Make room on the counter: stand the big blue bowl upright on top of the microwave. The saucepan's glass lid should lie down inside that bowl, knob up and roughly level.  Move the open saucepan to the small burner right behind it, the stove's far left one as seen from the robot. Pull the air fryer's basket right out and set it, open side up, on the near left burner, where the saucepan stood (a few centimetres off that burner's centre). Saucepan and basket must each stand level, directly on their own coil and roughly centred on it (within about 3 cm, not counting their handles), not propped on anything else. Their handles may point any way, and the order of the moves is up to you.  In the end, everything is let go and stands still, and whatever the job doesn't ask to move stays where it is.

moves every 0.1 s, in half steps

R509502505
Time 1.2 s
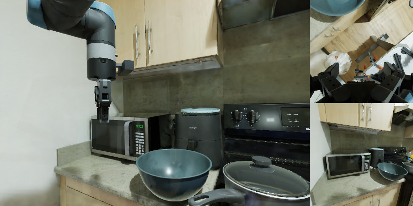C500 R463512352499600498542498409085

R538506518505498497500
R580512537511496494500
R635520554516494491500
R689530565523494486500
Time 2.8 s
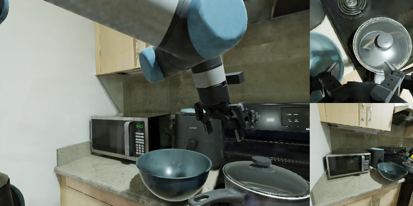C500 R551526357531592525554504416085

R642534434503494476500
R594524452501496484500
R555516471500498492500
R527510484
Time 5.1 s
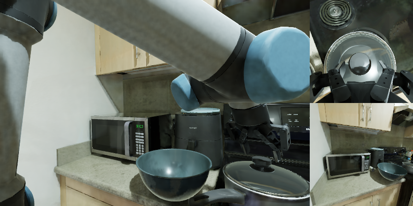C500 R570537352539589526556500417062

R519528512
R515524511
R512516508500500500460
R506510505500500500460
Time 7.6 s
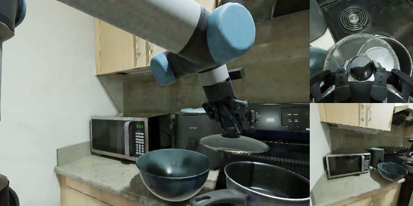C500 R557521367538589526556500417041

R486478509
R493484505
R497488500
R500490500
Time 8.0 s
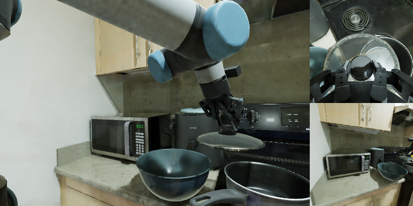C500 R556519368538589526556500417041

R500494500
hold
hold
hold
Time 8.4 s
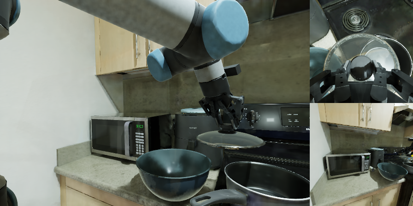C500 R556518368539589526556500417041

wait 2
R495508509
R475522534499504501490
R444544568500510503490
R408570606499516504490
R374592634499522504490
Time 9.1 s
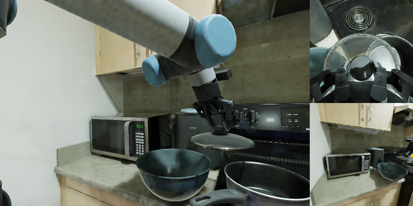C500 R550522375539589525553500415041

R345606652497526503490
R327610654499526501490
R361586617499520501490
R361580604500520497490
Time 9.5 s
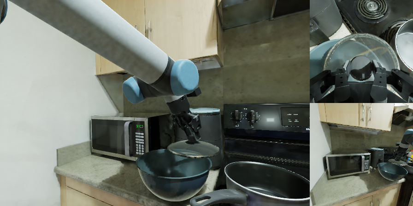C500 R532533393541589520544500410041

R376570585500516497490
R396558565500514497490
R425542545501510499490
R453530525500506500490
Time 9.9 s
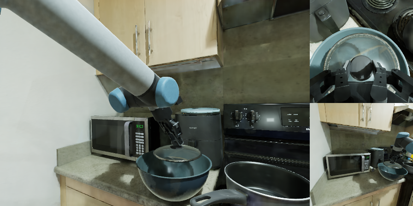C500 R520539401543588518539500408041

R475520513
R488514505
R493512502
R497510500
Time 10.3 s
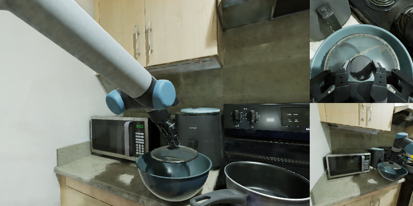C500 R517540403543588518538500408041

R499510499
R499506499
R500504500
hold
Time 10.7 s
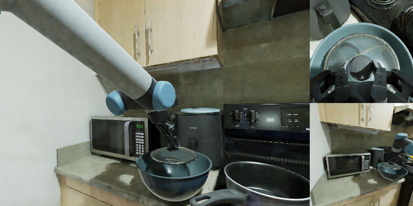C500 R517541402543589518538500408041

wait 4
R500508500
R500520500
R500532500
R499540499
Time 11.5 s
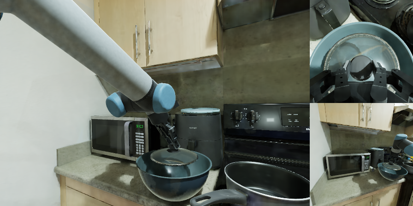C500 R517543403543589518538500408041

R499546499
R499548499
R499550499
R499550499
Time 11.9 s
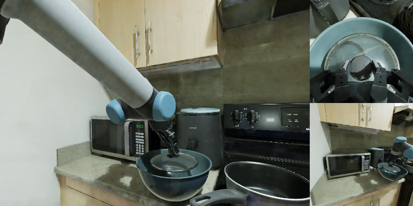C500 R517549402543589518538500408041

R499550499
R497550497
R497550497
R497550497
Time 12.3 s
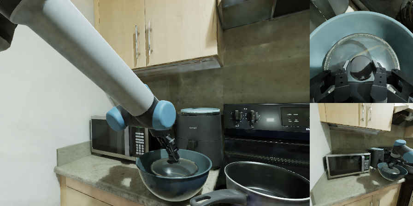C500 R517554402543589518538500408041

R499550499
R499550499
R499548499
R499548499
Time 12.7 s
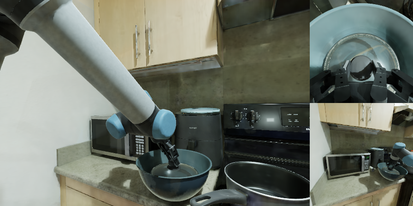C500 R517560402543589518538500408041

R497550497
R497550497
R497550497
R499550499
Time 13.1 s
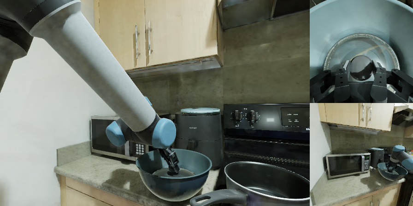C500 R517566402543589518538500408041

R499544499
R499538499
R499528499
R499518499
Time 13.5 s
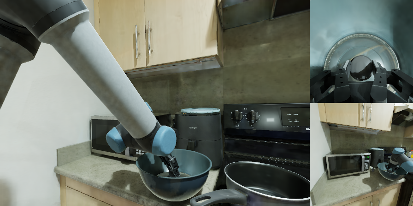C500 R517570402543589518538500408041

R499510499500500500519
R499506499500500500519
R499504499500500500519
R499502499500500500519
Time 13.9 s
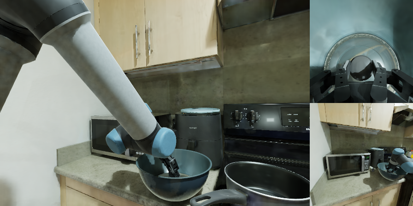C500 R517571402543588518538500408048

R499502499500500500519
R499502499500500500505
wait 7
R497476492500506503500
R493452483503510505500
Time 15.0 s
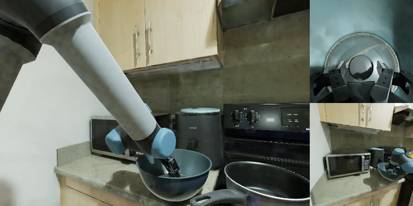C500 R516571401543589518538500407060

R484438464508522512500
R474430448512532519500
R468428434516542525500
R463432424517546529500
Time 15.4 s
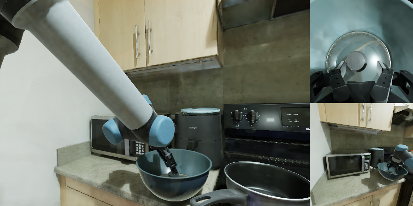C500 R514564396539591516526506404060

R459434420517550529500
R459434417517550532500
R459436417517552532500
R457436416517552532500
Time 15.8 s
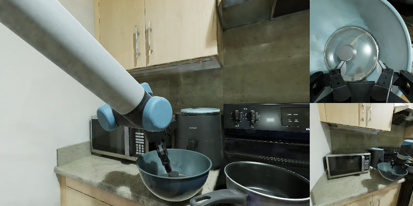C500 R509557387530594515505515401060

R457436416517552532500
R457436416519552530500
R457436416519552530500
R456436417519552530500
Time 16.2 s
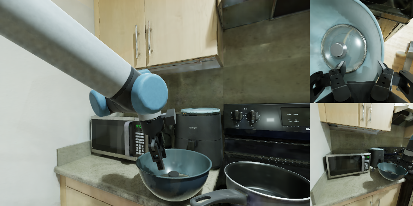C500 R504549377521596517481521404060

R457436419519550530500
R457436419519550530500
R467452438514538523500
R476466457509526516500
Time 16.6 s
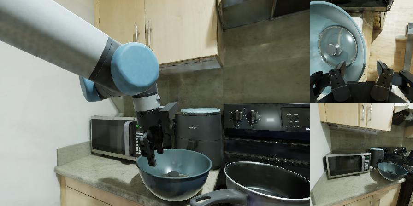C500 R499542368513597520460524411060

R487480475505516510500
R494488486503508505500
R498492493
R498494496
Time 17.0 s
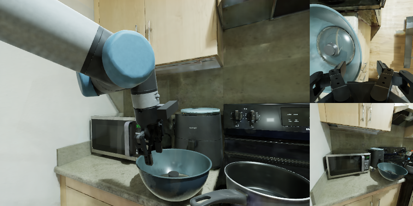C500 R497541365511597521455523414060

R500496497
hold
hold
hold
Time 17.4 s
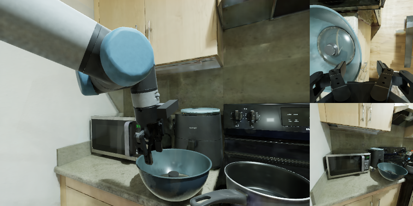C500 R497540365511597521455524414060

hold
hold
R502512504500500500474
R502522507500500500474
R503532508500500500474
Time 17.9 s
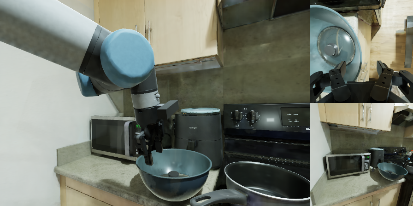C500 R498541365511597522455524414055

R502538510
R502542510500500500484
R502544510
R502544510
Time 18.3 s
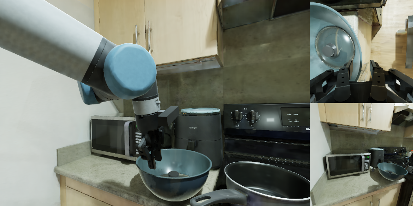C500 R498546366511597522455524414034

R502546510
R502546510
R502546510
R502546510
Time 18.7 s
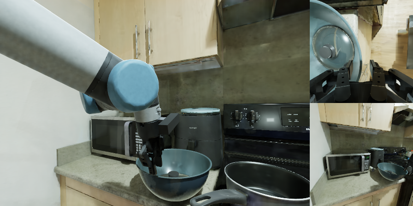C500 R499551367511597522455525414034

R502546510
R502546510
R502546510
R502546510
